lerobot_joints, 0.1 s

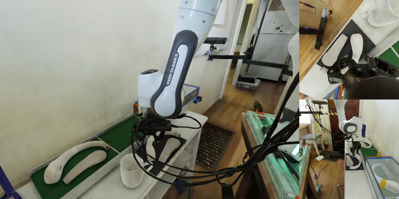R joints 13 40 -3 -128 8 168 69, 508 83 43, 0 -1 -100, 90 43 -1, 53. Camera 318 571 514, 33 -85 -42, -93 -36 0
{"j1.pos": 13.4, "j2.pos": 40.4, "j3.pos": -3.2, "j4.pos": -127.5, "j5.pos": 8.4, "j6.pos": 167.9, "j7.pos": 68.6, "grip.pos": 61}

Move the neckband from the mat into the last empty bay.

{"j1.pos": 13.1, "j2.pos": 41.9, "j3.pos": -2.7, "j4.pos": -126.9, "j5.pos": 8.8, "j6.pos": 169.3, "j7.pos": 68.6, "grip.pos": 61}
